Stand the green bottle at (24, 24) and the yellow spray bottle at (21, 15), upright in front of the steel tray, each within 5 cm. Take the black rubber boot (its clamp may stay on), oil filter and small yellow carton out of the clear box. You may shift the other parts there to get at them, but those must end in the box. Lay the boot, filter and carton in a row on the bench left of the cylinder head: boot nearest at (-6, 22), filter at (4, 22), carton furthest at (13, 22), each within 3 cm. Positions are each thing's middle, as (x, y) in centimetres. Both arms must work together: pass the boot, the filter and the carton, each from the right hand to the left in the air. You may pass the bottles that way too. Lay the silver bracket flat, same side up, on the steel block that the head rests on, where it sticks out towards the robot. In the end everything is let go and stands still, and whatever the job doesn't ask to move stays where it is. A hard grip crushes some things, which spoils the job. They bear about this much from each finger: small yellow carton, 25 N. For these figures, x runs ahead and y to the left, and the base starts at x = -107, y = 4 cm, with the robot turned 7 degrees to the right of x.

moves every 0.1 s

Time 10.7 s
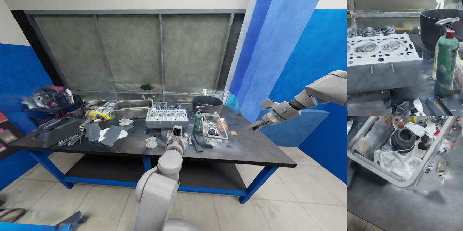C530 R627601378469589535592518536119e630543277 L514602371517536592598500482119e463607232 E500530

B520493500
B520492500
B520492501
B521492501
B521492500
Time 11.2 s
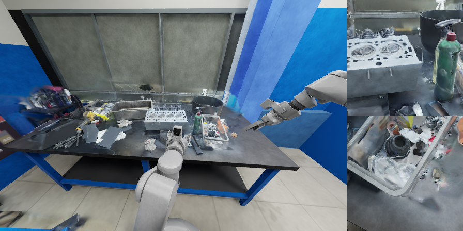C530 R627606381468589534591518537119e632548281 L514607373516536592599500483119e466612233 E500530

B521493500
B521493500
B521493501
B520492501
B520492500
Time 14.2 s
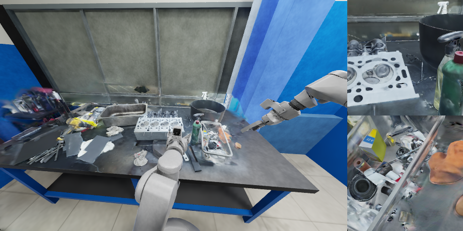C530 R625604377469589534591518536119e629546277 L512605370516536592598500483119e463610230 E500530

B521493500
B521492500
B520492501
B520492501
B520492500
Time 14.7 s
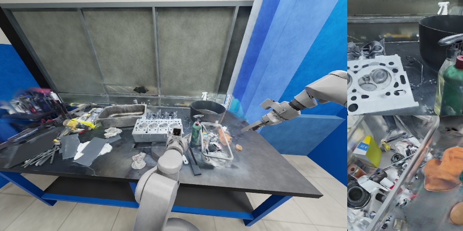C531 R624600375469589535592518535119e625542274 L510601370518536591598500481119e458606231 E500530

B516494500
B511496500
B507497500
hold
hold
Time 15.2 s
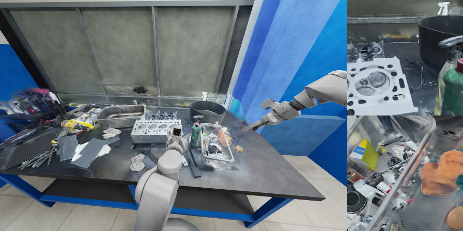C530 R624602377469589535592518536119e627544277 L510602370517536592598500482119e460608232 E500530

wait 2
L510504504500502500500e500501508
L533514515497508501500e499502530
L553524527494513502500e499502555
L559524533493515503500e498498569
L549519530494514503500e498493565
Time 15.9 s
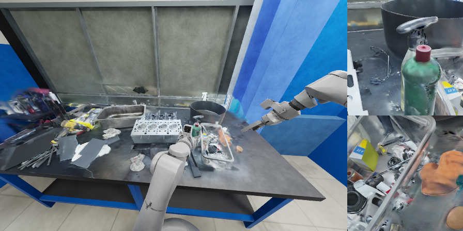C530 R623602377469589535592518536119e627544277 L531612379532545584593499464119e460608249 E500530

L529510522496509503500e498493545
L512503511499504501500e499496521
L503500504
hold
L500502500
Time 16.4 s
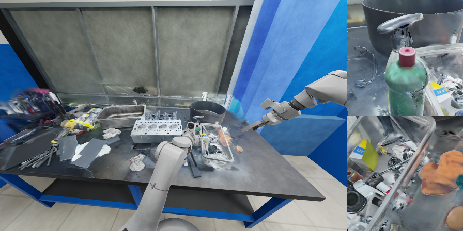C530 R623602377469589535592518536119e627544277 L536613383536547581591500459119e459606260 E500530

L500502500
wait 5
L502503505499500500494
L505506510499500500494
L506504510500500500488
L506503510501500500488
L506504512501500500493
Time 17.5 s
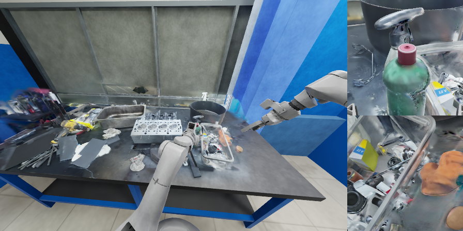C530 R623602377469589535592518536119e627544277 L538616387536547580591500459101e460606262 E500530

L505504511
L505504511
L506504511e496497513
L505503509e495497513
L501503512
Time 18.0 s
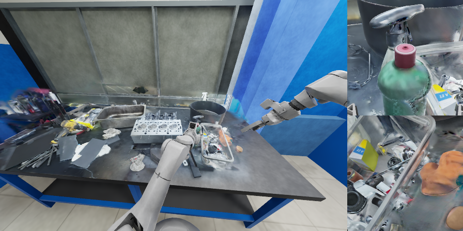C530 R624602377469589535592518536119e627544277 L541620392537547580591500458100e459604266 E500530

L503504513
L502502509
L503502509
L505504511e497496513
L505504512e496495515
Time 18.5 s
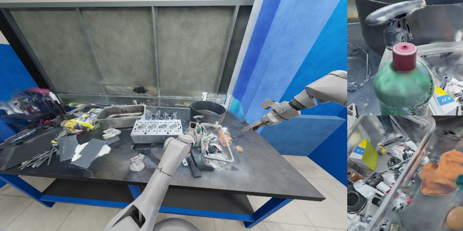C530 R624602377469589535592518536119e627544277 L543623397537547580591499459100e458603270 E500530

L502504514
L504505513
L505505513
L506504513
L506503512e498493515
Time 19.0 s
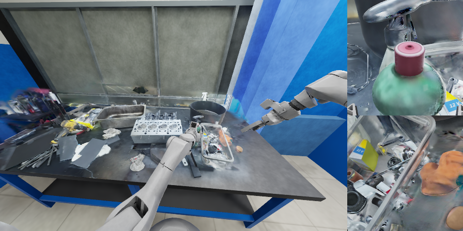C530 R624602377469589535592518536119e627544277 L545626402537547580591500459100e458601275 E500530

L505501507500500500494e495495513
L499499505501499501494
L499498502501499500488
L500499501500500500488
L500500500500500501488
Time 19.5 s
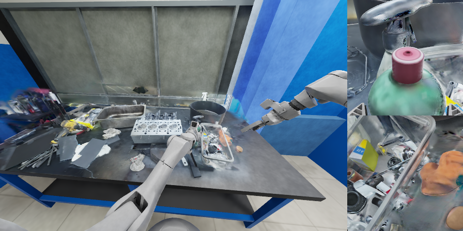C530 R624602377469589535592518536119e627544277 L546626404536547581591499459080e457600278 E500530

L499500500500500501488
L499500500500500500488
L499500500500500500488
L500500500500500500488
L500500500500500500488
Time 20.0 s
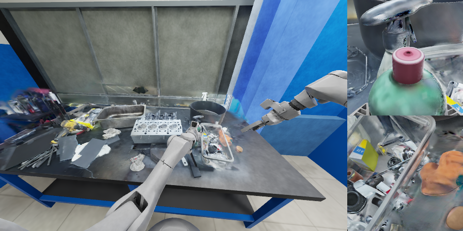C530 R624602377469589535592518536119e627544277 L546626404536547581591500459074e457600278 E500530

L499489500500500500494
L499478500500500500494
L493461499503503498494
L488450497505506496504
L482448495506508496500e464500506
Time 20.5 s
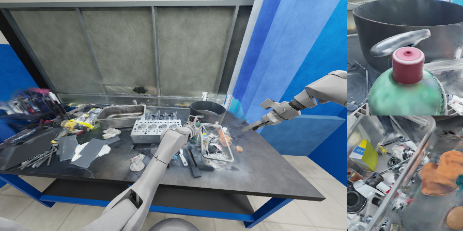C530 R624602377469589535592518536119e627544277 L543612402542543580589498454074e452599279 E500530

L481448494507509496500e461498507
L478448495508509496500
L479449494507509496500
L480449493507509496500
L480448493507509496500
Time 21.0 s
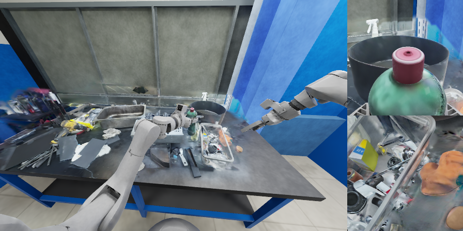C530 R624602377469589535592518536119e627544277 L532587399558531575580498440074e434597282 E500530

L481449493507509496500
L481448493508509496500
L481448493508509496500
L481447492507509496500
L490467495505505497500
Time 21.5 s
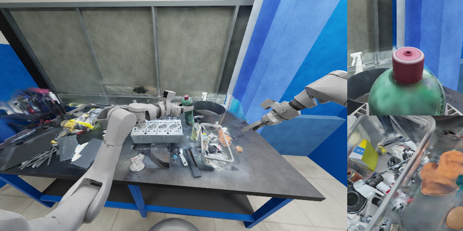C530 R624602377469589535592518536119e627544277 L522564395570519569570499429074e421592283 E500530

L498486499503501499500e490494502
L502496499e494496501
L500497501
L500496500
L501496500
L501497500
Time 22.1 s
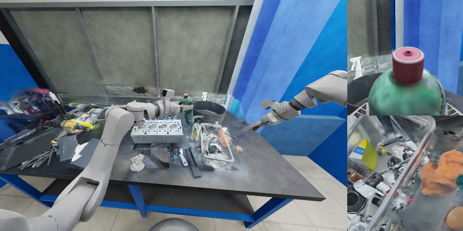C530 R624602377469589535592518536119e627544277 L522562395571518568570500428074e418591283 E500530

L500497500
hold
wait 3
L487501513500497500500e498498501
L450503545500487500500e493495502
L397506583499473501500e486490503
